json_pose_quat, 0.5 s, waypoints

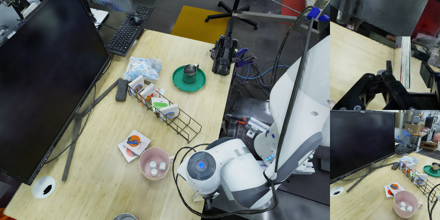R 224 288 118, -19 -8 -98, -38 93 0, 48. Camera 319 494 972, 17 -49 -85, -95 -32 0
{"arm": {"position": [0.224, 0.288, 0.118], "rotation": [0.102, 0.192, -0.976, 0.019], "gripper": 0.048}}

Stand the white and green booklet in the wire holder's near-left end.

{"arm": {"position": [0.221, 0.288, 0.086], "rotation": [0.104, 0.197, -0.975, 0.021], "gripper": 0.046}}
